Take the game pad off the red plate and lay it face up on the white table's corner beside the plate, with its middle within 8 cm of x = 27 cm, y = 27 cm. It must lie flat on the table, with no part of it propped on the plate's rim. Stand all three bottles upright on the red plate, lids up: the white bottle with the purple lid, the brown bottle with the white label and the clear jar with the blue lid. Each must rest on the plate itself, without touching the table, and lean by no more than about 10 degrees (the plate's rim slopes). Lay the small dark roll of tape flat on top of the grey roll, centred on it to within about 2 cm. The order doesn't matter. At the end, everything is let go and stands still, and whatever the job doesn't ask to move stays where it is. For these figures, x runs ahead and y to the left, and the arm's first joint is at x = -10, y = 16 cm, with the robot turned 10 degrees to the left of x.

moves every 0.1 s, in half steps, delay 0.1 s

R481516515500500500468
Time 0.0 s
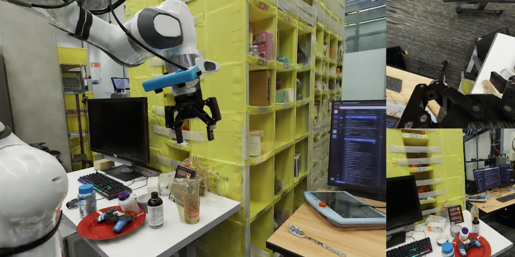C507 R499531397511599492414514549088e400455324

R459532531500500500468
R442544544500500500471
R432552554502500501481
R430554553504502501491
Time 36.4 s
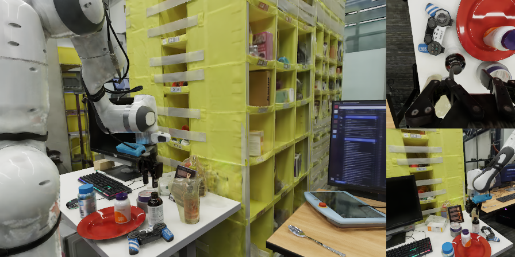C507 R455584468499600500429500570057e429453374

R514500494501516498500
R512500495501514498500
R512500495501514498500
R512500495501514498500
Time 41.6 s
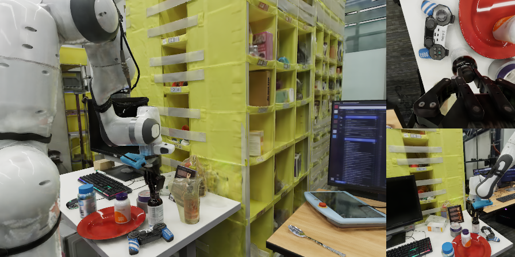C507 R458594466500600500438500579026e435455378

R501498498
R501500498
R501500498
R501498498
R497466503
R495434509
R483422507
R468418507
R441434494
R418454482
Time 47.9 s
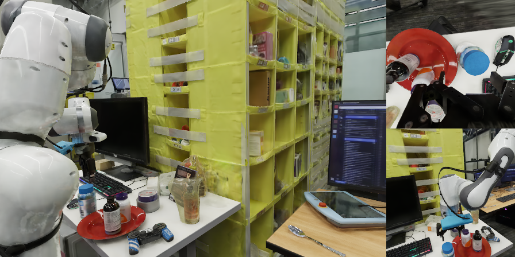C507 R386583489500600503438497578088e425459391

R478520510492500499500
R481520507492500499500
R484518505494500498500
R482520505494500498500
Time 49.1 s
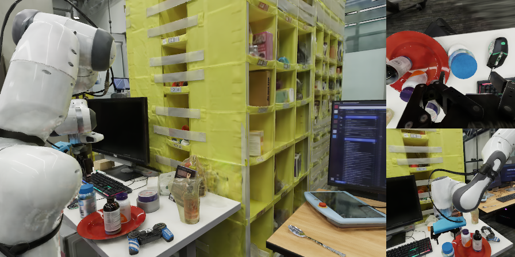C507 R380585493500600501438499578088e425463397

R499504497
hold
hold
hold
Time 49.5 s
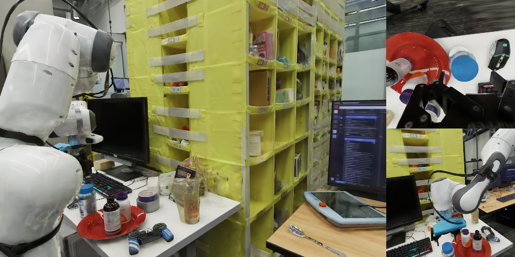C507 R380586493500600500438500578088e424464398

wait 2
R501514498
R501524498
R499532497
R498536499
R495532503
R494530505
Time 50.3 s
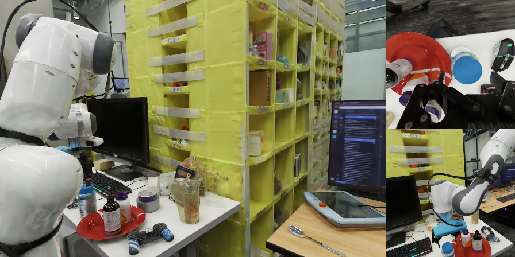C507 R381590492501600498438502579088e425465400

R494526506
R494524506
R494522506
R494516506
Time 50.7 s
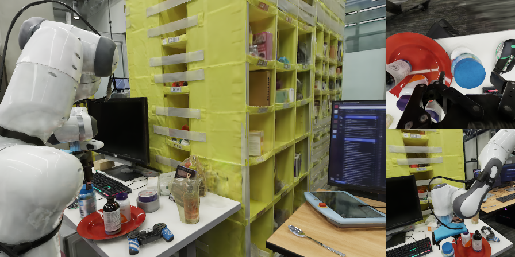C507 R381593492501600498438502579088e425466401

R494512506
R494506506
R494504506
R496504507
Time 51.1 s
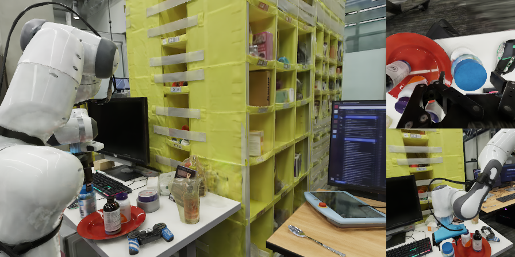C507 R381595492501600498438502579088e425467402

R496504507
R496504505
R497504501
hold
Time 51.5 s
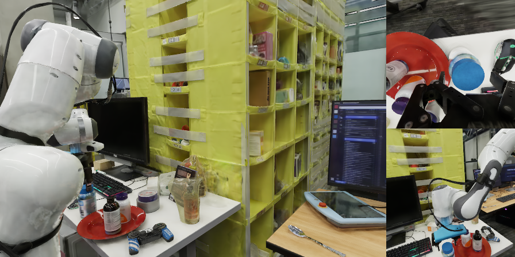C507 R380595493500600500438500578088e425467402

hold
R501500496
R501500496
R501500496
R501500496
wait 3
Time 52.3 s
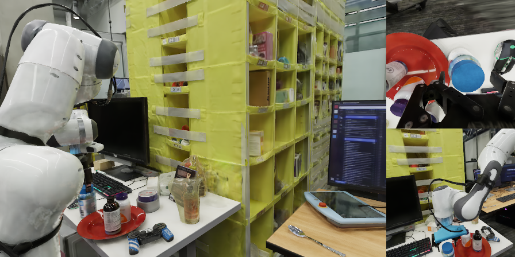C507 R380595492499600500438500578088e425467403

R503496499
R503496499501500498460
R503496499501500498460
R503496499500500500460
R503496499500500500460
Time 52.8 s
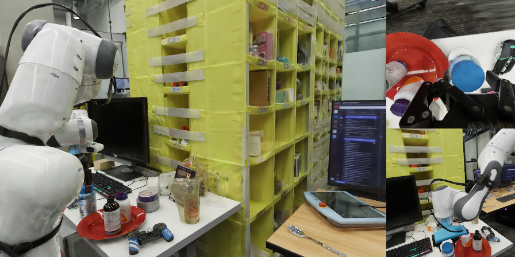C507 R380595493500600500438500578071e425467403

R503496499498500499460
R501498498498500499460
R501498498498500499460
R501498498498500499460
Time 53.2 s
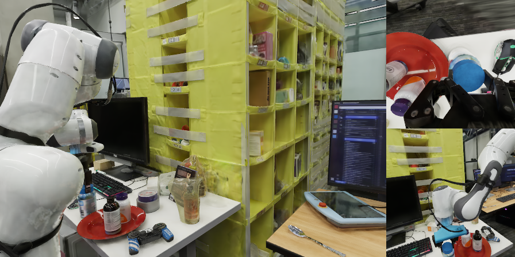C507 R380595493500600500438500578060e425467402

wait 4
R498482499498502499490
R495464503500504500490
R495456503500510500490
R494450500500514500490
R500456494499516502490
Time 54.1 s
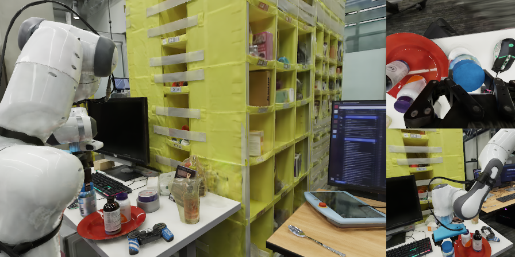C507 R380592493501600500440500580060e424466401

R504466487497516501490
R521472473499522502490
R536478459499526502490
R554482444499530502490
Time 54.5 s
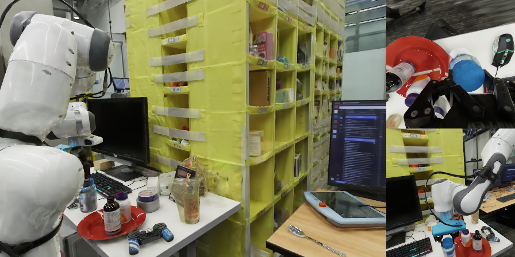C507 R382588491501600499446501584060e423463397

R565482435501534503490
R561484440503532503490
R556488444506530502490
R551494447506530502490
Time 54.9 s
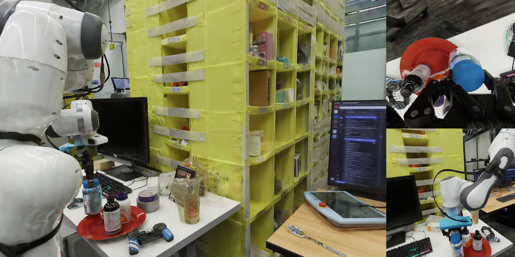C507 R391586482501600497460503592060e422458389

R542502453506528502490
R541508456506528502490
R536516465508526502490
R530518472508522502490
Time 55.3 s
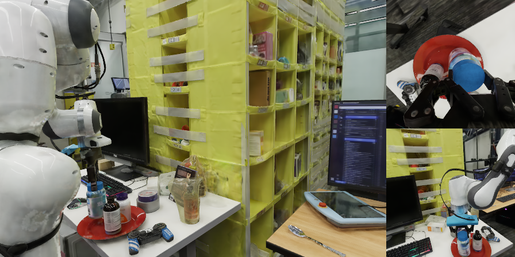C507 R398587475502600497473503596060e421455382

R519516481507516504490
R512516489505514504490
R508514494505512504490
R507514498505510504490
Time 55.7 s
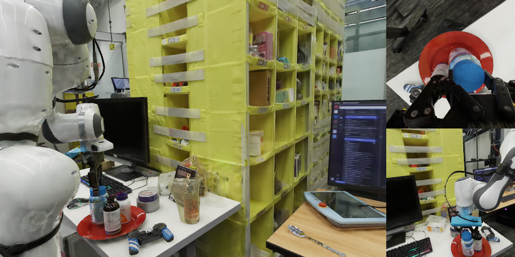C507 R402590470501600497480503598060e420454380

R504512501505508504490
R503514505505506504490
R500516506505504504490
R499518508506504502490
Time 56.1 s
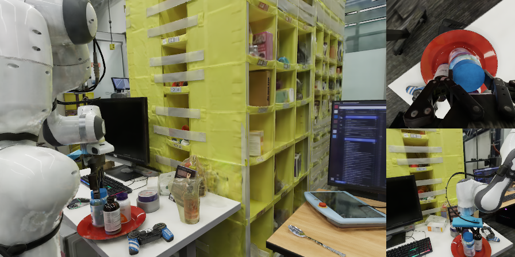C507 R403592469501600497484503599060e421454380

R499518510506504502490
R496516511506502502490
R496514513
R495512515
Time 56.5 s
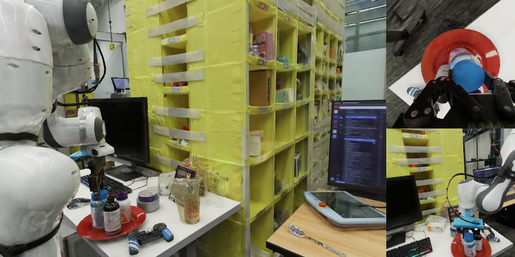C507 R404593468501600498486502599060e421454380

R495510515
R495510515
R496508513
R497506510
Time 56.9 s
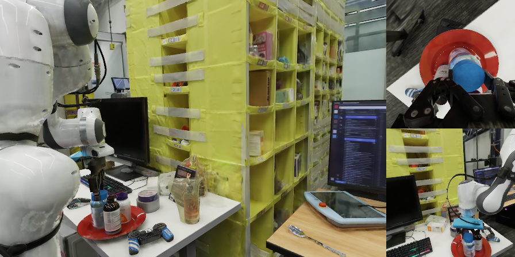C507 R404594469501600499486501599060e421454380

R500504506
R500500506
R501498504
hold
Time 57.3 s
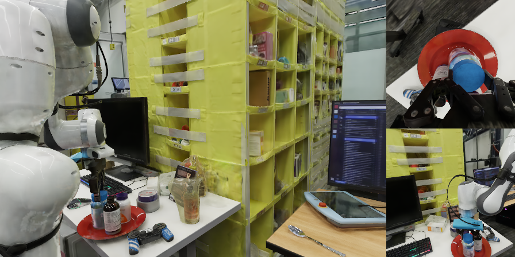C507 R404594469500600500485500599060e422454381

R497498503
R497498503
R497498501
hold
hold
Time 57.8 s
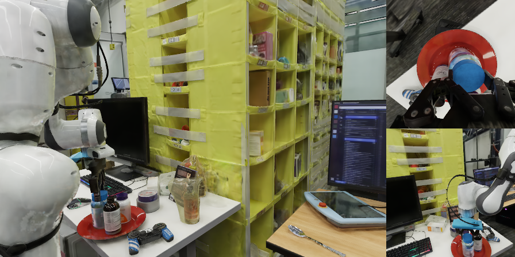C507 R403594470500600500486500599060e422455382

hold
hold
R501498498498500499520
R501498498498500499520
R501450498498500499520
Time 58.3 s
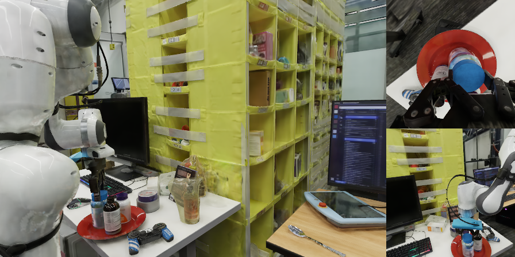C507 R403594470500600500485500599063e422454381

R501404496498500499513
R500360494
R502334488
R499374483
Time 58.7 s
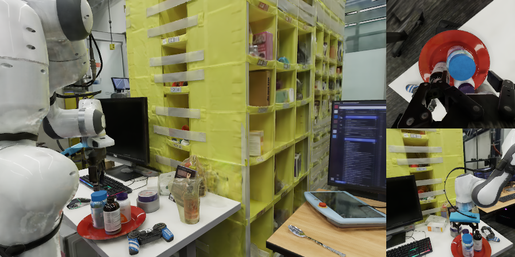C507 R403582472500600499487501599080e418452375

R498426479
R497474478
R495502482498498506500
R495510484498498508500
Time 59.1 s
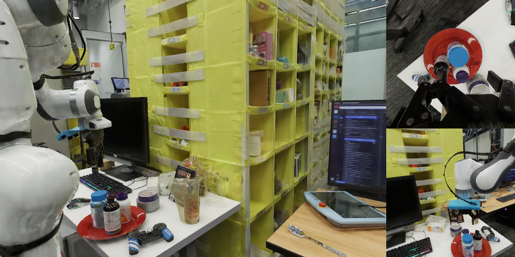C507 R404569472503600501486499599080e412450365

R495510484498498508500
R498506487
R501502492
hold
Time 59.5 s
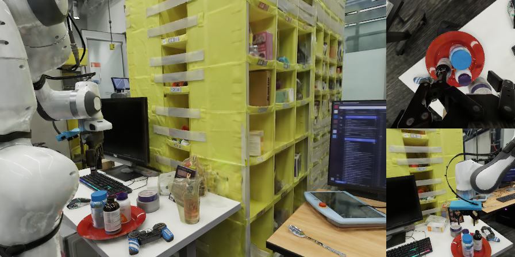C507 R403570470500600499486501599080e412450365

hold
R500496500
hold
hold
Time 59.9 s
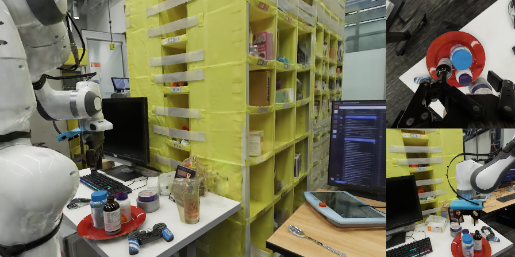C507 R403570470500600499485501599080e412450364

hold
hold
hold
hold
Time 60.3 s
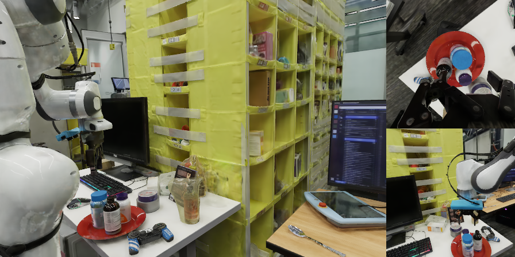C507 R403570469500600500485500599080e412450364

hold
hold
hold
hold
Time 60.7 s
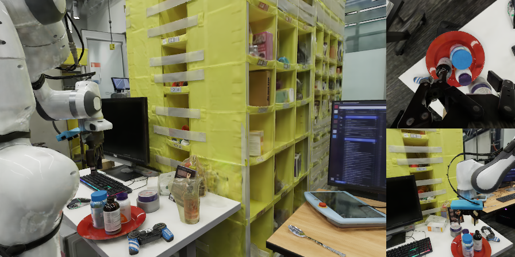C507 R404570470500600500485500599080e412450364

hold
hold
hold
hold
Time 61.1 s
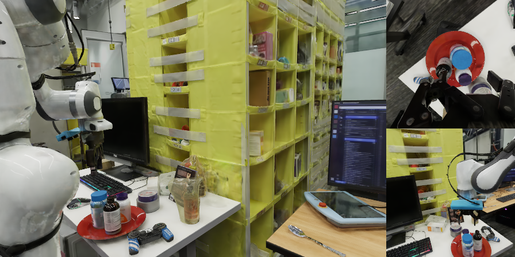C507 R404570470500600500485500599080e412450364

hold
hold
hold
hold
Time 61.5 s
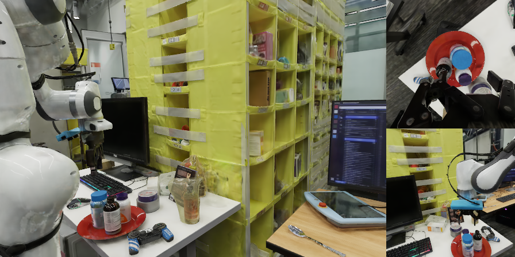C507 R404570470500600500485500599080e412450364

done
